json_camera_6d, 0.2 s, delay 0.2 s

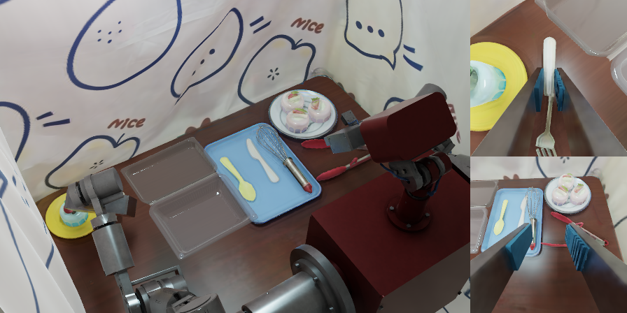R 254 -49 1456, -33 6 94, 87 -38 33, 42. L -302 132 1482, 6 18 98, 99 9 -8, 13. Camera 1274, 0 -64 -77
{"right": {"position": [0.254, -0.049, 1.456], "rotation": [-0.378, -0.923, -0.070, 0.866, -0.379, 0.326], "gripper": 0.042}, "left": {"position": [-0.302, 0.132, 1.482], "rotation": [0.107, -0.979, 0.175, 0.993, 0.095, -0.077], "gripper": 0.013}}

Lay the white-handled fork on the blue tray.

{"right": {"position": [0.252, -0.045, 1.456], "rotation": [-0.381, -0.922, -0.064, 0.866, -0.380, 0.325], "gripper": 0.042}, "left": {"position": [-0.249, 0.068, 1.447], "rotation": [0.113, -0.981, 0.159, 0.992, 0.102, -0.080], "gripper": 0.008}}
